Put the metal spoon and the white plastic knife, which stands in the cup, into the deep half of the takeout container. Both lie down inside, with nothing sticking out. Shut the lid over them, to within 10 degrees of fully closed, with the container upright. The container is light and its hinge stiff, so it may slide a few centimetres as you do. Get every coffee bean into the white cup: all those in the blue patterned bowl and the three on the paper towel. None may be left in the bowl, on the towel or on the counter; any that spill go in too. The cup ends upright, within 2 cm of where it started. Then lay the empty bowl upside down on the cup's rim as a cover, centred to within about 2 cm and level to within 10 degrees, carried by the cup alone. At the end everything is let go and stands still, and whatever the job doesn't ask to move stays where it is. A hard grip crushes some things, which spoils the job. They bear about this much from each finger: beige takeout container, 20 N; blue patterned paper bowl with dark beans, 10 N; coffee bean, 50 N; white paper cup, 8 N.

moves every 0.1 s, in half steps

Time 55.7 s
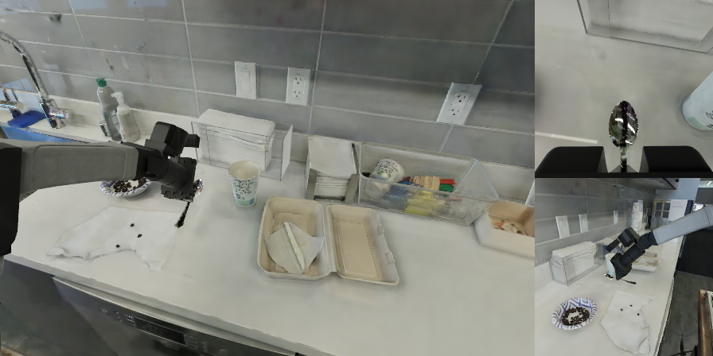C538 R449625390514575565598496483005

R497436433
R497454445
R496472467
R495484477
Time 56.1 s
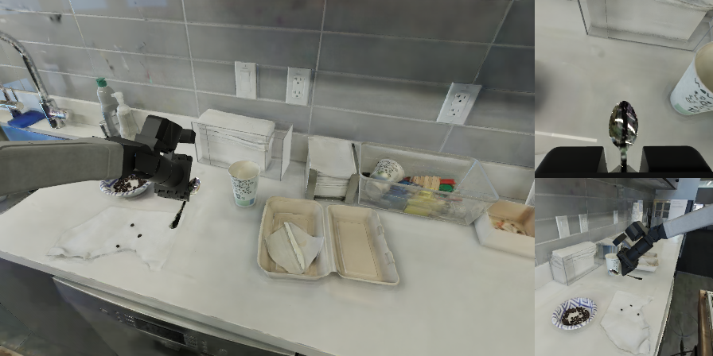C538 R449620384515575565598496482005

R496486481
R498484486
R500482488
R500482488
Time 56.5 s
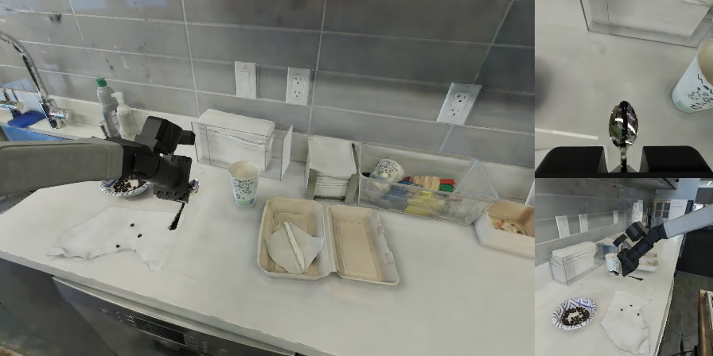C538 R448620383514575564598496483005

R501482490
R501484494
R502490498
hold
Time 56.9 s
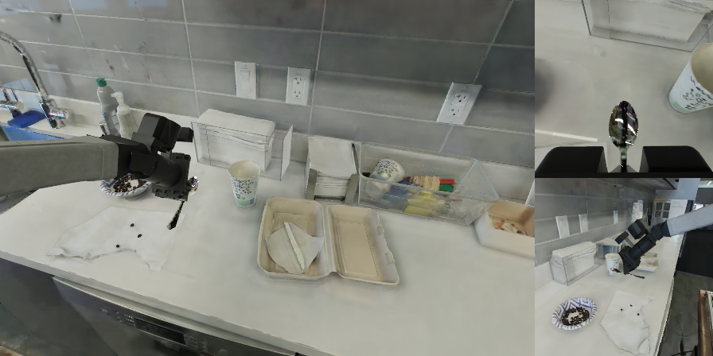C538 R449617382514574566599496484005

R500504500
R500504500
R500504500
R500504500
R500504500
R500504500
R500504500
R500504500
R500504500
R500504500
R500504500
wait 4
R515504490
R531504482
R570506457
R603502439500496500500
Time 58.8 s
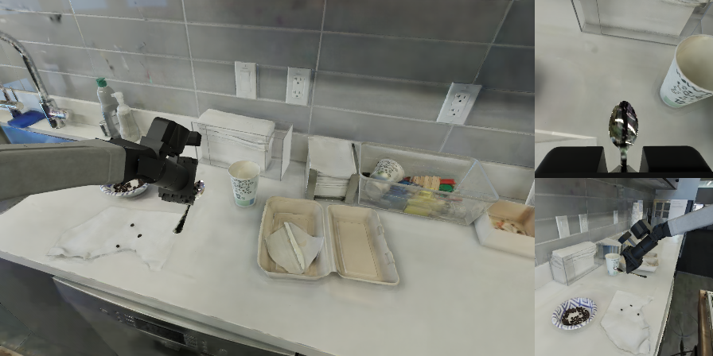C538 R453618379514574565598497482005

R627502425500494498500
R632502421500490498500
R629502443500486498500
R628500465500484498500
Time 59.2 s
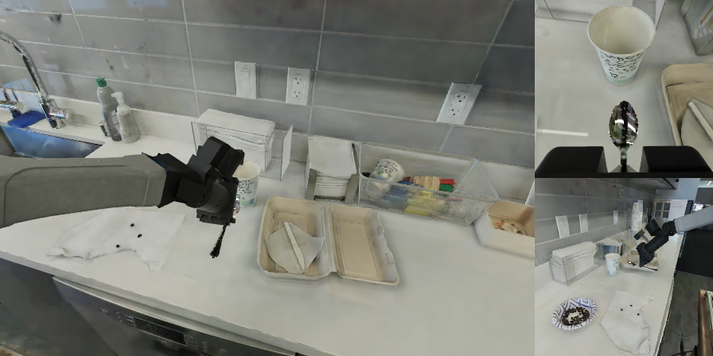C538 R479620363517575563598497478005

R632498496503482496500
R634496510502482498500
R626502525502484498500
R613508530500486500500
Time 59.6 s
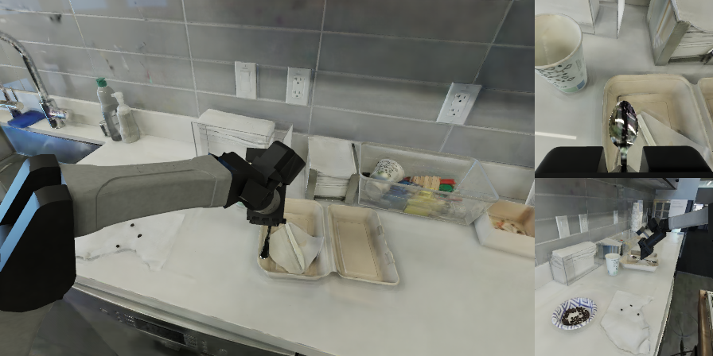C538 R504620364517574565598494481005

R573524524499488504500
R544536518497488506500
R515546510497490508500
R507550509499492506500
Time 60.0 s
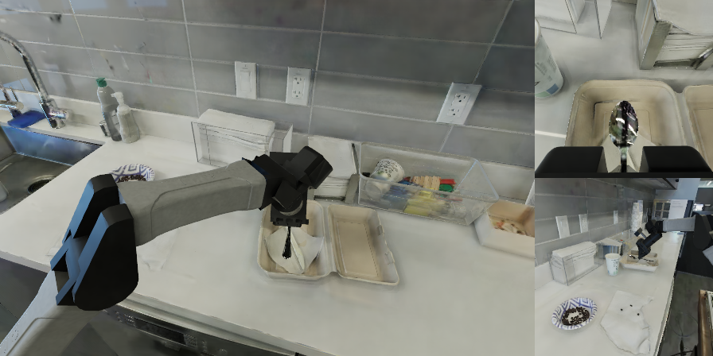C538 R513624367515574565599495484005

R505550509499494504500
R511548510
R514550512
R518550513
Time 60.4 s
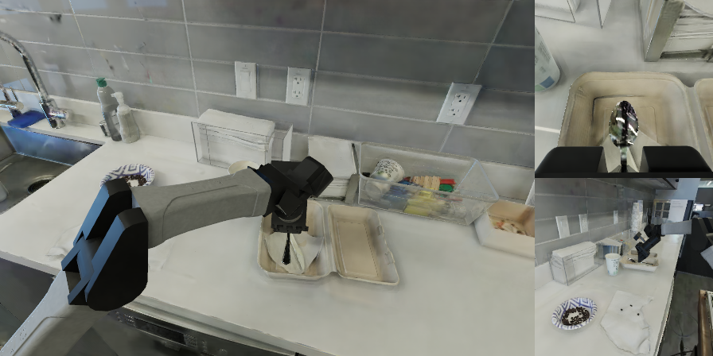C538 R513631367512576564599497485005

R516542512
R515532510
R513522510505498497500
R511514508505498497500
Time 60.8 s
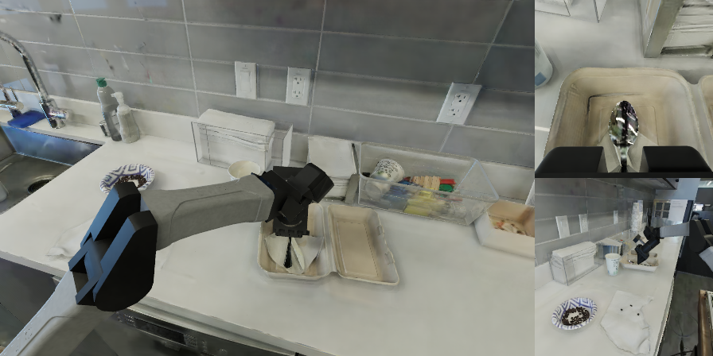C538 R514634367512576564599497485005

R507514507
R507512507
R507508507
R507506507
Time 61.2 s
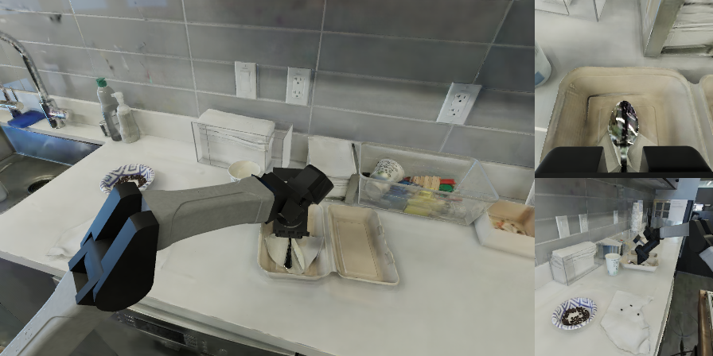C538 R515635368512575564599497485005

R507508505
R503508505
R502510502
R500506500
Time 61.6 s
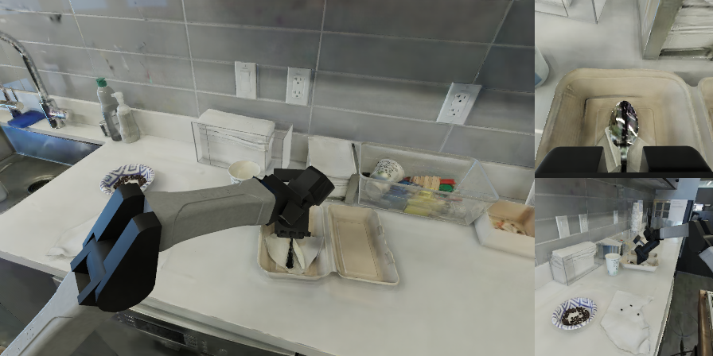C538 R515635368512574566599496486005

hold
hold
hold
R500500500500500500515
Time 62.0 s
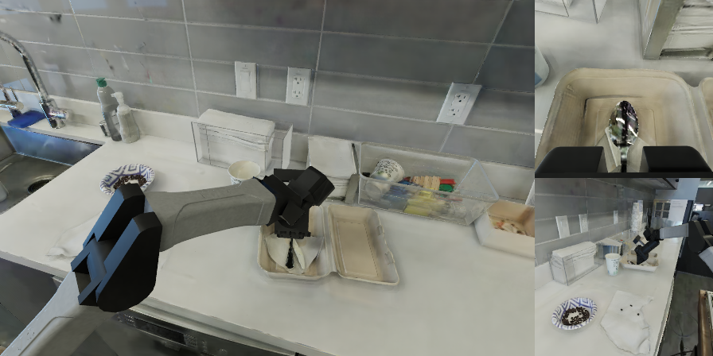C538 R515636368512574566599496486007

R500500500500500500515
R500500500500500500511
hold
hold
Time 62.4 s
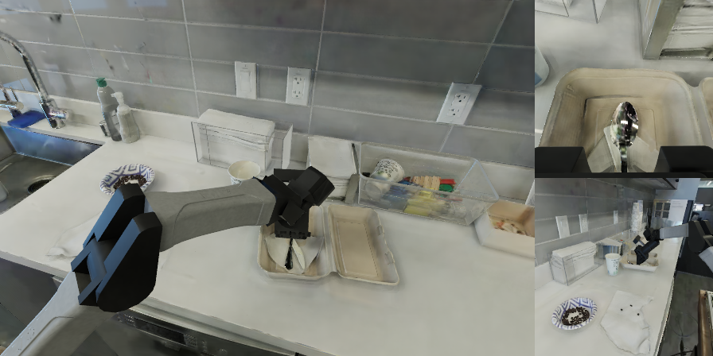C538 R515636368512574566599496486020

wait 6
R506440487505498497500
R511380475507498491500
R511352467509504495500
R507336467511508495500
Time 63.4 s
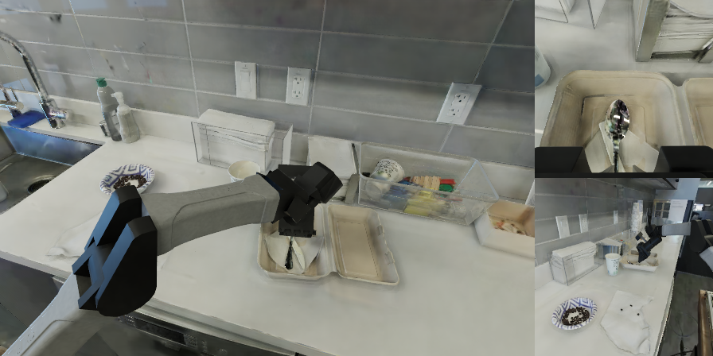C538 R518628365513574566599496485020

R503358464514520502514
R499386464515528510514
R508422455516544518508
R519450446517556526500
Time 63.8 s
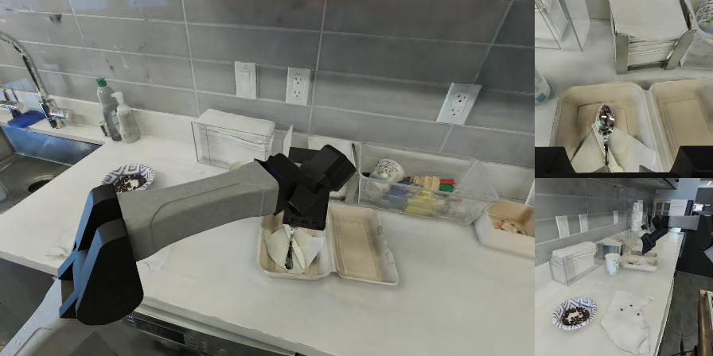C538 R521616361519570569597499475034

R524466443518562531500
R532462446520566529500
R533452450521568525500
R535440454523568523500
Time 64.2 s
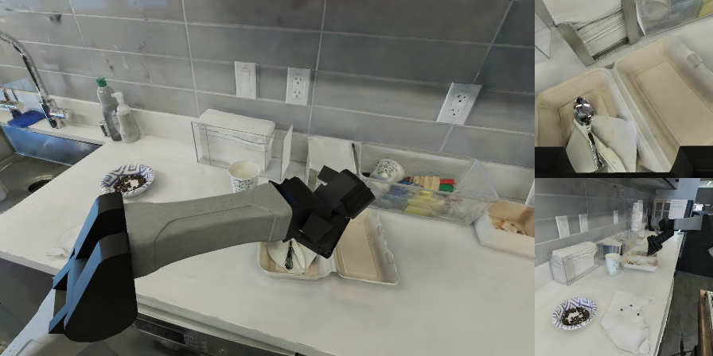C538 R526620350526571565581521445034

R536432457524568519500
R538434455526568520500
R537440453523570521500
R537444451523570523500
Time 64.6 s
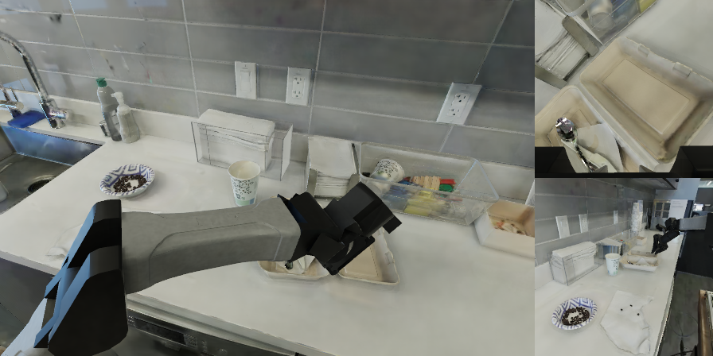C538 R531619342537570561556536425034

R541454453523570523500
R544462456523570525500
R537468453521568527500
R529474449520568531500
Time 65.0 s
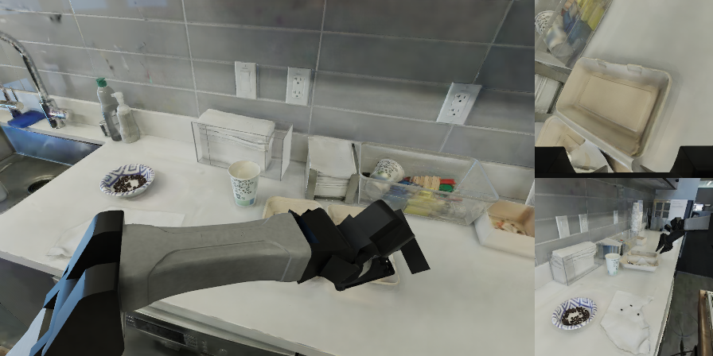C538 R537618335545570555528548417034

R530480458517562526500
R531488464515554524500
R537500483512540514500
R539516495509528507500
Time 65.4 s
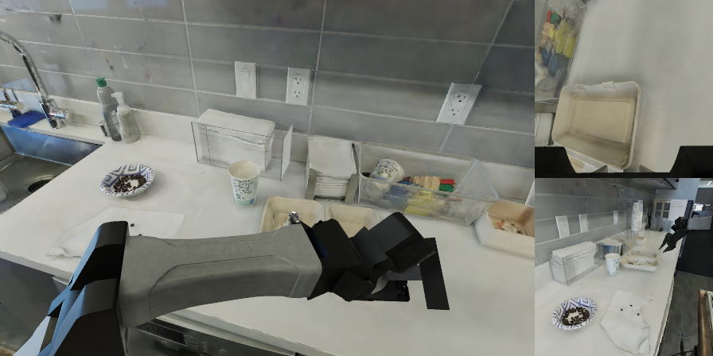C538 R543617329551571548500556417034

R528524502505518505500
R524518505502512502500
R503512510499508504500
R488510516499504508500
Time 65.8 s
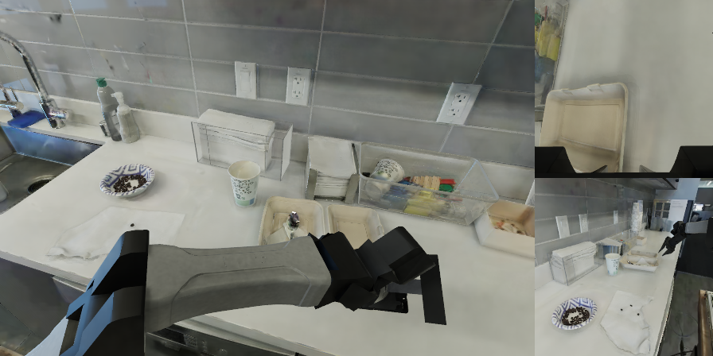C538 R544623329550573547494557418034

R484502514499504506500
R487502508497504506500
R487502508497504506500
R489500509
R489500509
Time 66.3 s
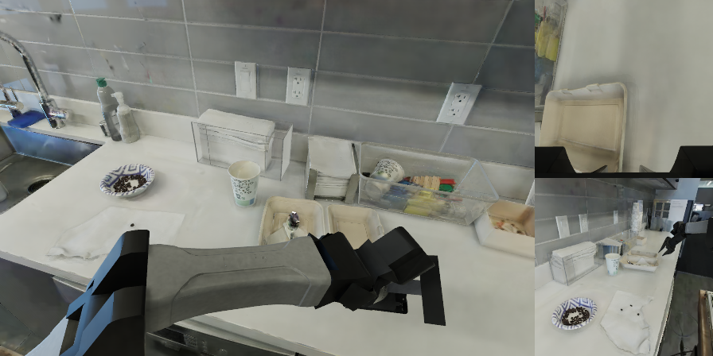C538 R544623329550573546493556418034

R489500509
R491498509
R493496505
R498494500
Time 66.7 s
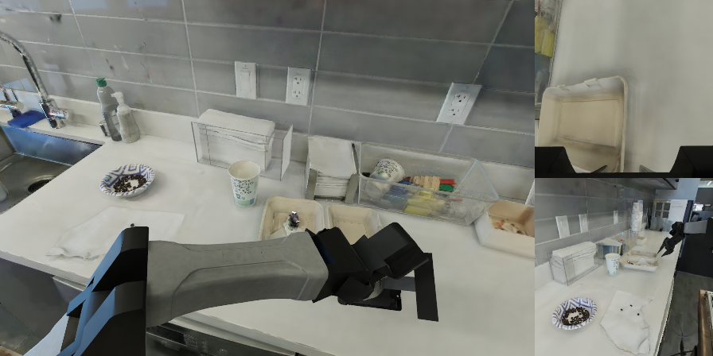C538 R542624331548575545491555417034

R503492496
R503492496
R504492499
R504490499
R504492499
R504492499
R502492500
R502492500
R502492500
R502492500
R502492500
R502492502
R502492502
R502492500
R502492500
R502492500
R515482508503498490500
R531472512504500484500
R536480519504500482500
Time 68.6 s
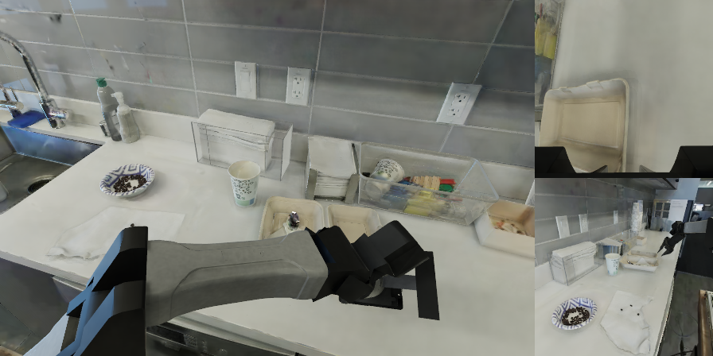C538 R544622331550574545492556418034

R539496522504500484500
R535526525503500490500
R530552528
R524572530500502502500
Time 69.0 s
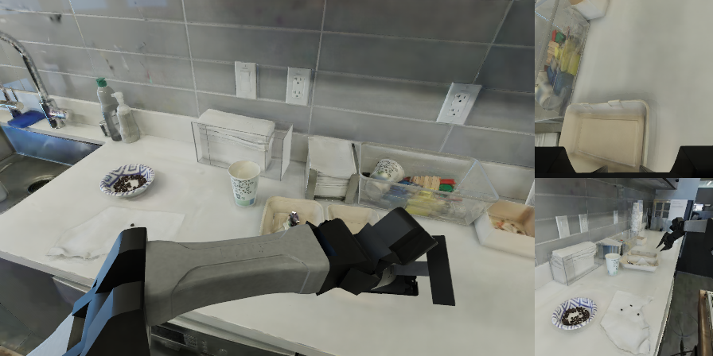C538 R550617333557567547498559419034

R519586527497502506500
R509580521497502508500
R510566515497502508500
R497566506496502512500
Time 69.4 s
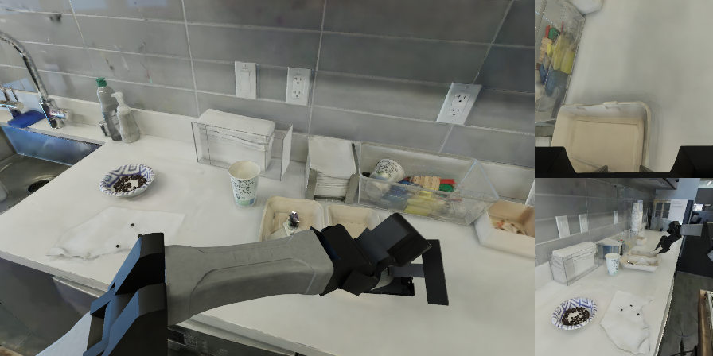C538 R552623336557567547498559419034

R484570500494502517500
R480572497493502519500
R480572497494502517500
R480570499494502517500
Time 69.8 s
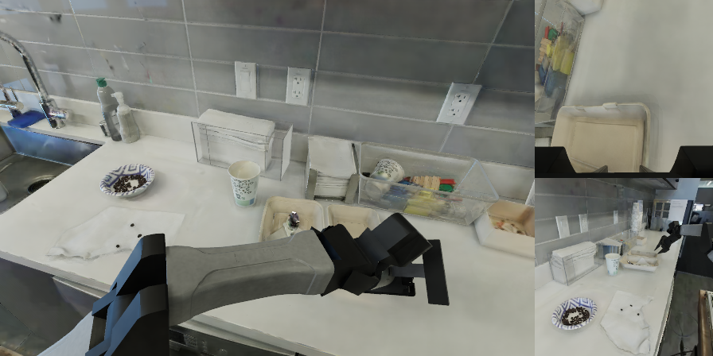C538 R552623336557567547497559419034

R482570500496502518500
R482566500496502516500
R482566502496500516500
R484562500496500516500
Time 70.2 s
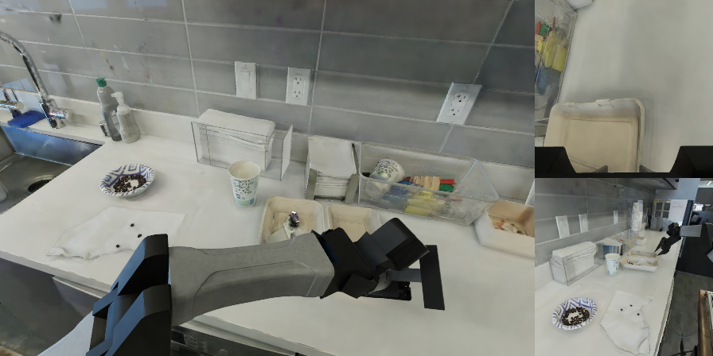C538 R551626336555569546495558419034

R490546503497500510500
R490540501497500510500
R490540501497500510500
R490538501497500510500
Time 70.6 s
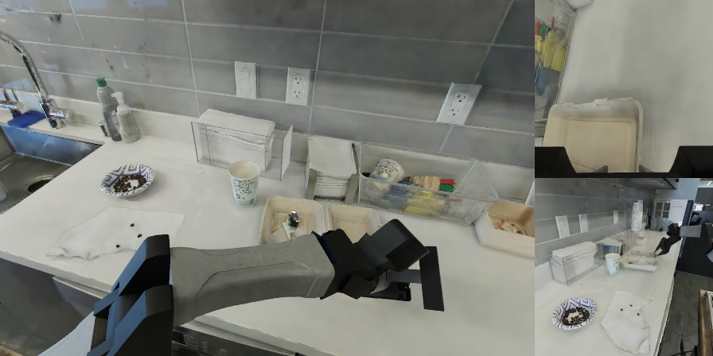C538 R551626336555569546495558419034

R490538501497500510500
R488538500497500510500
R488536500495498509500
R488536500495498509500
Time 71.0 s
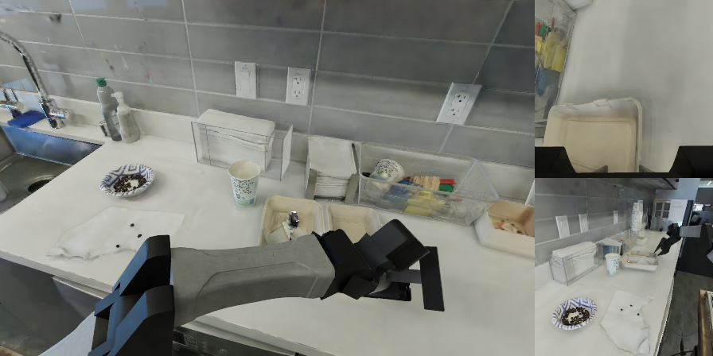C538 R552627336556569546495558419034

R488536500495498509473
R484536498495498509473
R484530500497498510486
R484518502497498508507
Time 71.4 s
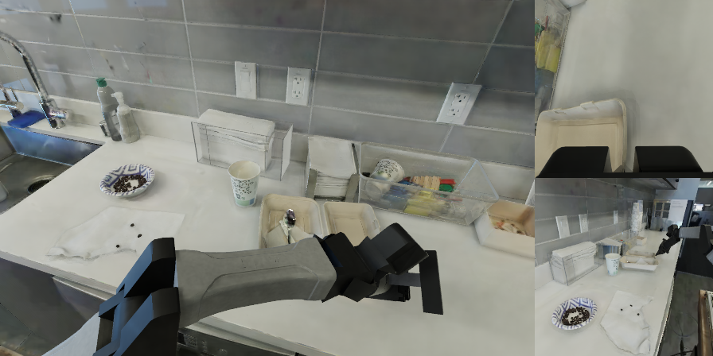C538 R552629336555570545493558419002

R484518502497498508506
R484518502497498508505
R486518502497498508505
R486518502497498508505
R486518502497498508505
R486518502497498508505
R484518502497498508505
R484518502497498508505
R484518502497498508505
R484518502497498508505
R499482504498496482505
R513448506498496455505
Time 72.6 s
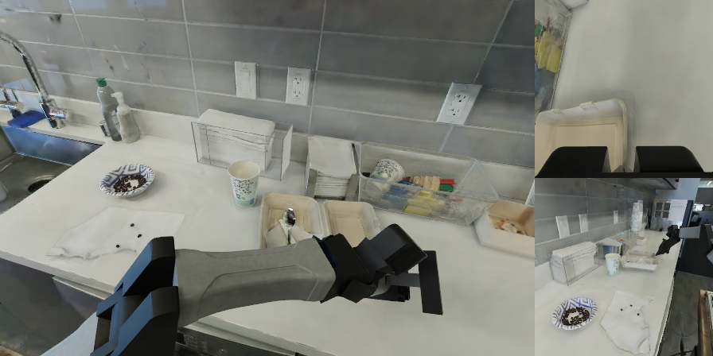C538 R552629336557568545495558419002

R511440506495496445505
R511430510496496441505
R513418512496496439500
R511412512498498437500
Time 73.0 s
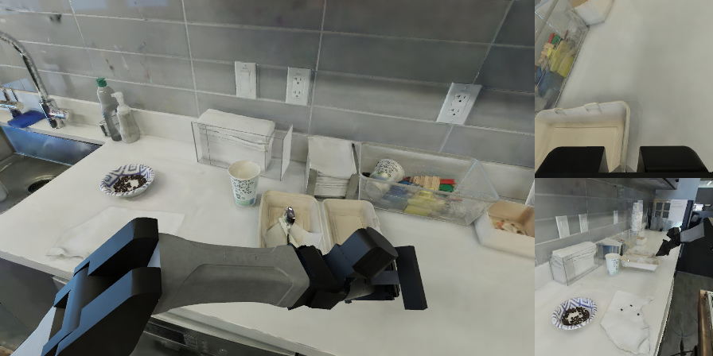C538 R551629336570557543507554416004

R511408508499498435500
R510404501499500435500
R510398501499500433500
R508392501499500433500
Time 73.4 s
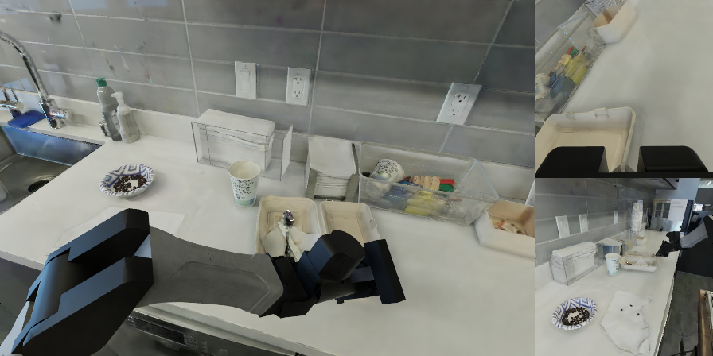C538 R549628336581541542519549415004

R508388501501500432500
R506380501502500430500
R504394501501500432500
R502408500499500433500
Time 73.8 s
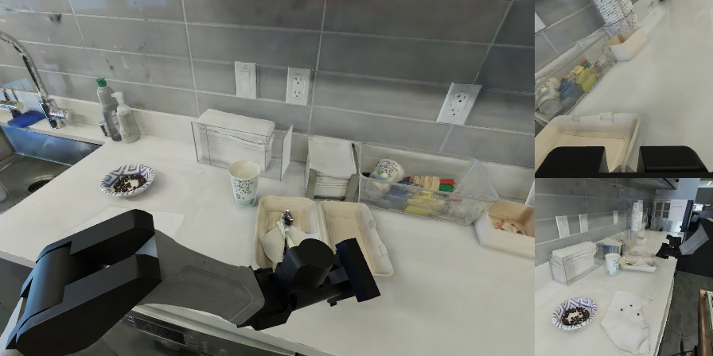C538 R547628336588524541529540413004

R502402498501502434500
R502396498502502430500
R503392496504502428500
R501390492504502426500
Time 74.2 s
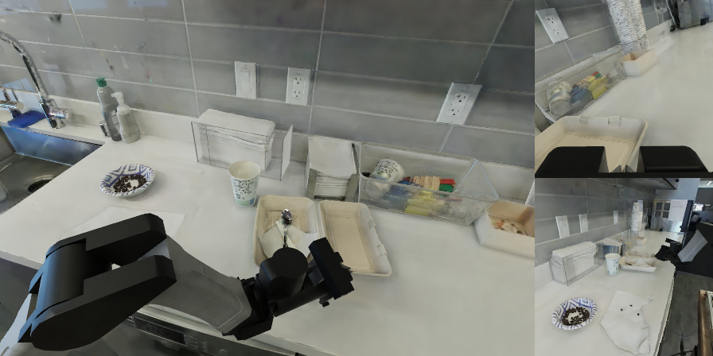C538 R544628337590510542538531413004

R497388495506500424500
R494386497506498424500
R494390497507500432500
R494402497506500442500
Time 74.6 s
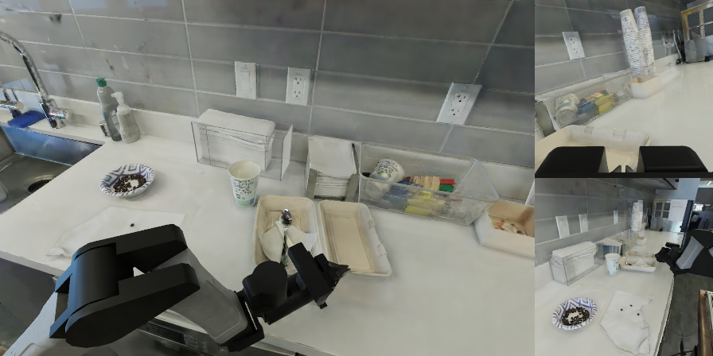C538 R543625338589488543545520413004

R499416494508502459500
R503428490510504473500
R503432492509504479500
R503434492509502481500
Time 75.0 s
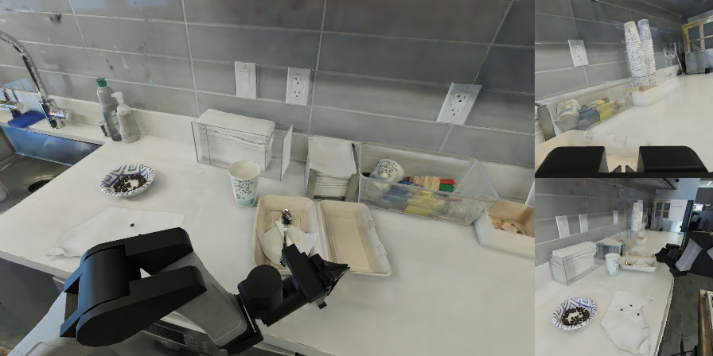C538 R542624338589483543545517413004

R503434494509502481500
R503432494509502481500
R503432494509500481500
R503432494507500481500
R505434495507500481500
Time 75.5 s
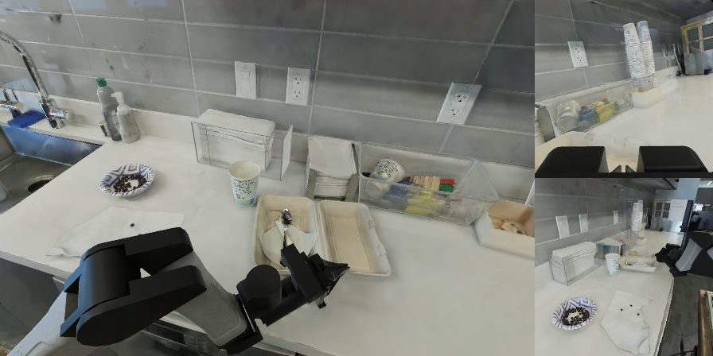C538 R542624337589482542545517412004

R505438495506500483500
R505444495506500487500
R505452495504500488500
R505460497503500492500
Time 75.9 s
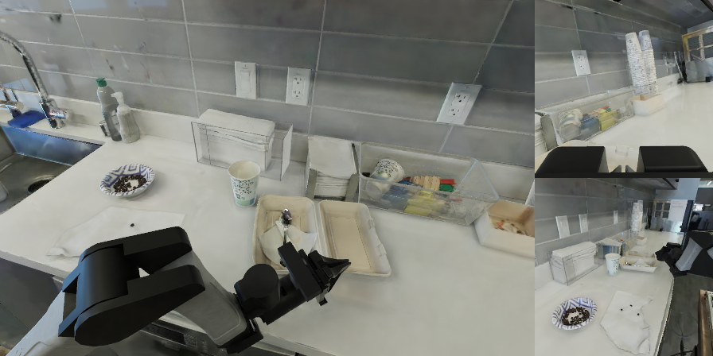C538 R542619338588476542546517413004

R502470498503500494500
R502484500
hold
R502506500
